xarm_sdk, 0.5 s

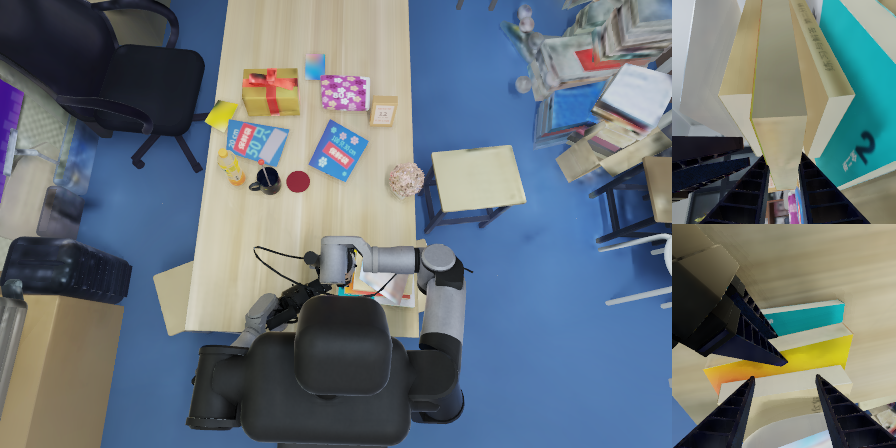R 313 -58 112, 11 -12 -99, 98 -13 12, 59. L 310 -51 70, 46 -88 -11, 0 12 -99, 26. Camera 68 -12 1370, 30 0 -95, 2 -100 0
right.set_servo_cartesian([313.1, -58.1, 112.1, 173.0, 6.2, 81.9])
right.set_gripper_position(481)
left.set_servo_cartesian([309.8, -51.3, 70.2, -96.0, 3.2, -152.5])
left.set_gripper_position(216)

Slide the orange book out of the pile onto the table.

right.set_servo_cartesian([313.9, -59.6, 105.4, 172.7, 7.8, 83.0])
right.set_gripper_position(486)
left.set_servo_cartesian([310.2, -50.8, 70.4, -96.0, 3.2, -152.3])
left.set_gripper_position(0)
